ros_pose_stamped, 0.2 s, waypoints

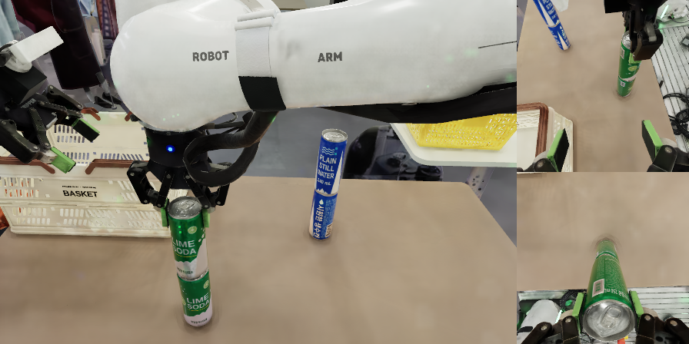R 324 127 243, 0 0 -100, 0 -100 0, 54. L 397 293 308, -1 -71 -71, -100 0 0, 87. Camera -80 20 609, 82 1 -57, 2 -100 2
right_pose: {position: {x: 0.3241, y: 0.1274, z: 0.2429}, orientation: {x: 1.000, y: 0.002, z: 0.000, w: 0.001}}
right_gripper: {position: 0.0539}
left_pose: {position: {x: 0.3969, y: 0.2933, z: 0.3085}, orientation: {x: 0.653, y: -0.654, z: 0.269, w: 0.272}}
left_gripper: {position: 0.0872}

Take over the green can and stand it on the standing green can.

right_pose: {position: {x: 0.3241, y: 0.1272, z: 0.2429}, orientation: {x: 1.000, y: 0.002, z: 0.000, w: 0.001}}
right_gripper: {position: 0.0876}
left_pose: {position: {x: 0.3968, y: 0.2932, z: 0.3085}, orientation: {x: 0.653, y: -0.653, z: 0.268, w: 0.272}}
left_gripper: {position: 0.0876}
